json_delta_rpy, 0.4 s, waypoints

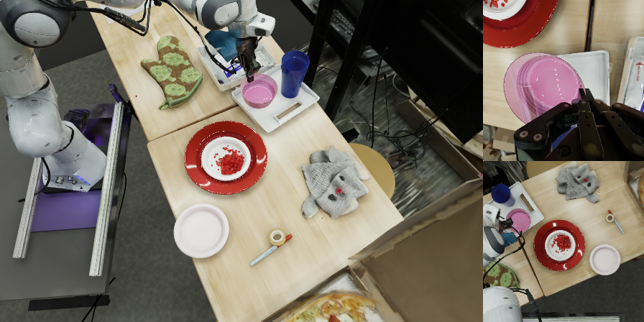R 577 182 104, 10 -20 -97, -40 89 -23, 4. Camera 504 -529 915, 3 45 -89, 100 -7 -1

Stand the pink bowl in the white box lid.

{"arm": {"position": {"x": 19.6, "y": 21.7, "z": -37.0}, "rotation": {"roll": -0.7, "pitch": -0.1, "yaw": 0.0}, "grip": 0.00}}
